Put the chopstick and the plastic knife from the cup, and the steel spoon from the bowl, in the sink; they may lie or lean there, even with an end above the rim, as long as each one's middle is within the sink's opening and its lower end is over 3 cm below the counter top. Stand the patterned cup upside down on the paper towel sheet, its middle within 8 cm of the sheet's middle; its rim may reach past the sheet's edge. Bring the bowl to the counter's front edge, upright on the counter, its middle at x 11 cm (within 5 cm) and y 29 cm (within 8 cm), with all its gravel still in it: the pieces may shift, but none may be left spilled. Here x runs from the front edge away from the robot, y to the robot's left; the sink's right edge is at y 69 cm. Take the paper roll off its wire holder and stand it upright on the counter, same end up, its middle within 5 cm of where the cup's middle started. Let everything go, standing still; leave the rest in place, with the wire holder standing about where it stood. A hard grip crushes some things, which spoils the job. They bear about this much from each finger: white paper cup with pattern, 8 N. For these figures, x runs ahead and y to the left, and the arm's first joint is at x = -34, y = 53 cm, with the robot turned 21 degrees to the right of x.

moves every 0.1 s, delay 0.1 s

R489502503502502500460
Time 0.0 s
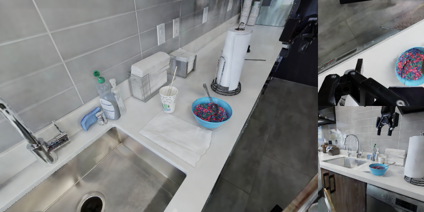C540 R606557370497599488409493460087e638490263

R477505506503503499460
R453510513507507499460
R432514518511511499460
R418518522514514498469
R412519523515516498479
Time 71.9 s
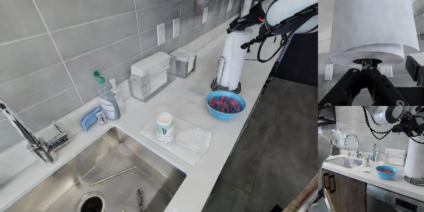C540 R583553441469561573408500461049e639489291

hold
R500500500500500500460
R500499500500500500460
R500499500500500500460
R500499500500500500465
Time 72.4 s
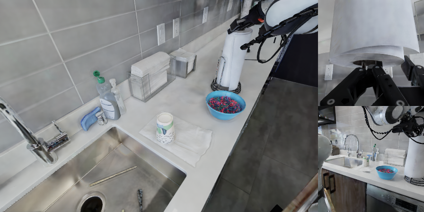C540 R583553441469561573408500461027e638489291

R500499500500500500474
R500500500500500500479
R502492500500500500479
R503484501500500500479
R504468501
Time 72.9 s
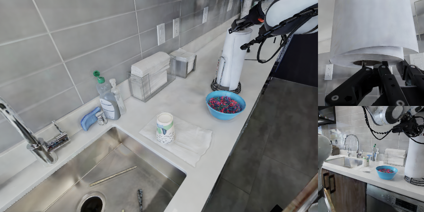C540 R583552441469561573408500461021e639489290

R504454501
R503438499
R503427497
R504421496
R504419496498501499481
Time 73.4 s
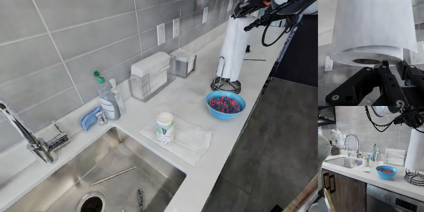C540 R583531442468560573409500460019e640489287

R505420496498501499481
R505421497498502498481e505501495
R506422498499502498490e501500499
R505423498499503498490
R505423498498503498490
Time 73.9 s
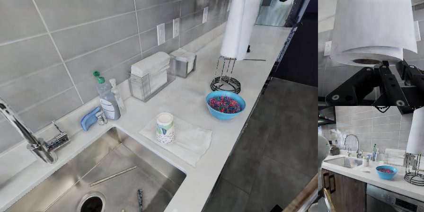C540 R583505441466560573409499458019e641489285

R505423499498503498490
R504422501498503498490
R503423504498504498490
R501434506498504499490
R500445507499504498490
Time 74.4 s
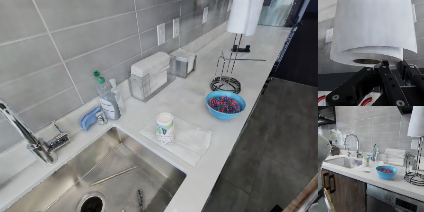C540 R584475439466560572409498459019e638488288

R500465507499503497490
R501480506499503497490
R503491505498502497490
R504495504498502498490
R505496502498502498490
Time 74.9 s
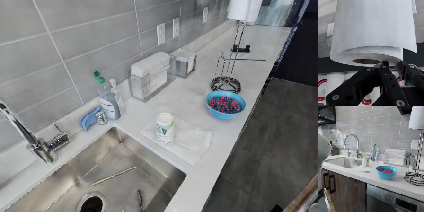C540 R583470441467560573409499459019e633488292

R505496501
R504496500
R503497500
hold
hold
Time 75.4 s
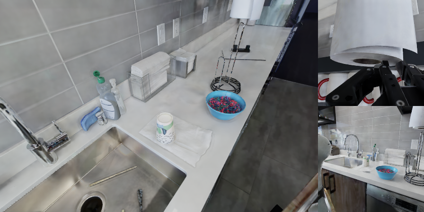C540 R584468441469562572408501460019e631488293

hold
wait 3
R494494492
R488487483500501501490
R474493466500502501490
R464501451500503500490
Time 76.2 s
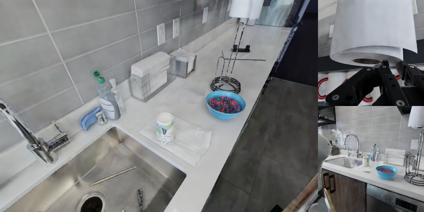C540 R579466437470562573408499462019e632488291

R460521442500503499490
R461538438501503499490
R463552441
R462559445503501500490
R459564451503500501490
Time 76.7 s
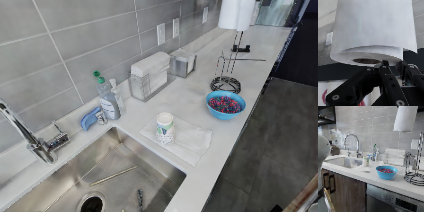C540 R561480420474564572406499467019e637488283

R457566457504500500490
R454566463504501500490
R453565468505501500490
R451564474505501500490
R450562479505500500490
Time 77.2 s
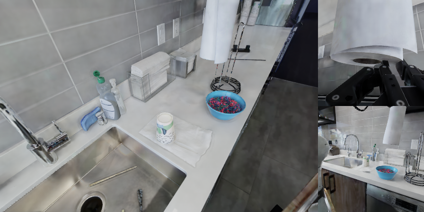C540 R543505410475565572405498469019e636488279

R448561484505500500490
R446561489505500500490
R444561491505500500490
R442561492504500500490
R441560493504499500490
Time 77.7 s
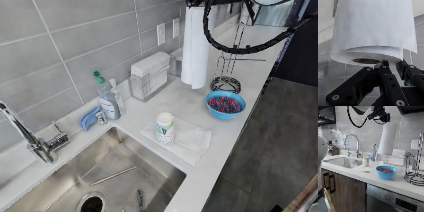C540 R525527408478564574404499472019e627487282

R440559493504499500490
R444556494504499500490
R447553496504498501490
R459547497504497501490
R471544498503497501490
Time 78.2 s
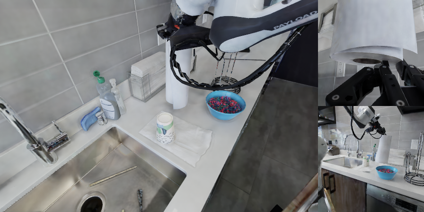C540 R506553406481564575403501475019e614489291

R482532498503497501490
R488521496503496502490
R490511494503495502490
R492507493503495502490
R493504492503495501490
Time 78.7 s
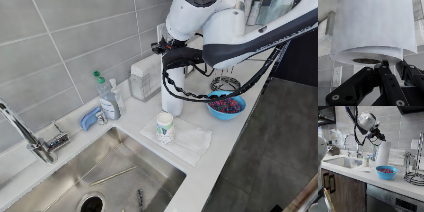C540 R504561408481563575403500476019e609491295

R493504491502495501490
R493504490502495501490
R493504490502496501490
R493504490502496501490
R493504490501495500490
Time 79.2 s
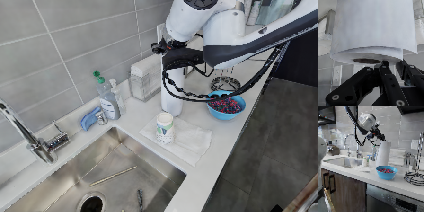C540 R503561408480562576403500475019e609491296

R495504490501496500529
R498504492500497500529
R500504494500499501529
R503502497500500500520
R504499499500500500511
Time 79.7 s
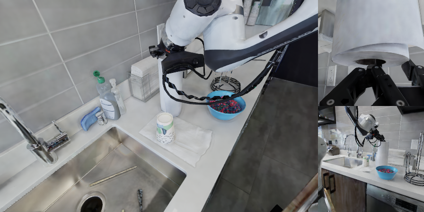C540 R502563406478562575404500472047e609491296

R503496500
R502496500
R502496499
R502496499
R502497499
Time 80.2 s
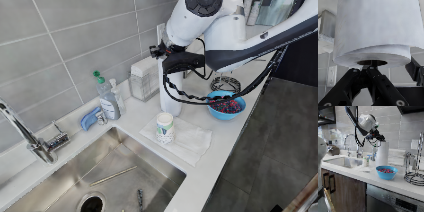C540 R502562406477561576404499472049e609491295

R501499499
hold
hold
hold
hold
hold
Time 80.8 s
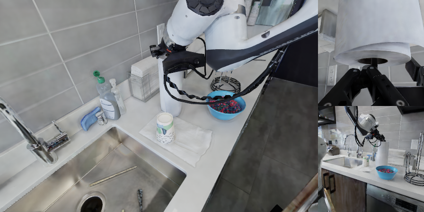C540 R502562406477561576404500471049e610490295

R500488500
R500476500
R504464489500501500540
R507456479500501500540
R513457458500501499537
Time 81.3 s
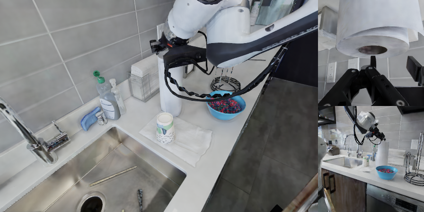C540 R503552403476561576404499470065e614489290

R519461440500502499528
R522472439499502499519
R522480447499502499510
R518491467
R513498484
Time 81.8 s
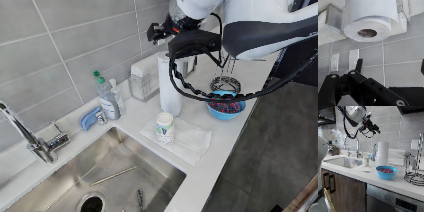C540 R508541385476560577404500471088e623487280

R508503495
R503505499
R501504500
R501502500
hold
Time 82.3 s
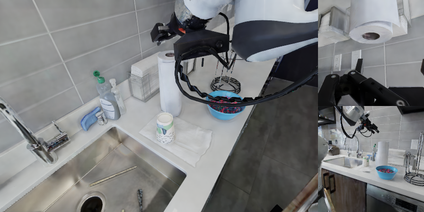C540 R509542384478561576404500472088e626487278

hold
hold
R498499501
R498498502
R498498502
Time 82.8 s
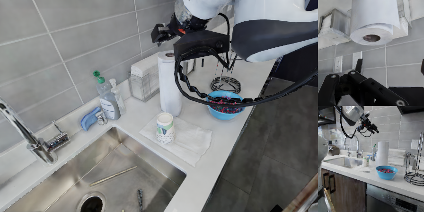C540 R509543384478561576404500472088e626487278

R498498502
R498499502
R498500501
hold
R499501501
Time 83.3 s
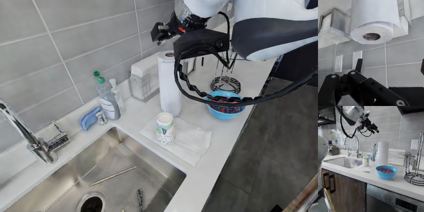C540 R509542384478561576404500472088e626487278

R499501501
hold
hold
hold
hold
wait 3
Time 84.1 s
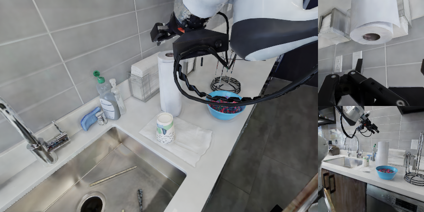C540 R509542384478561576404500472088e626487278

hold
hold
hold
hold
hold
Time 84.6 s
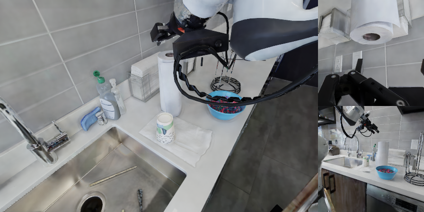C540 R509542384478561576404500472088e626487278

done
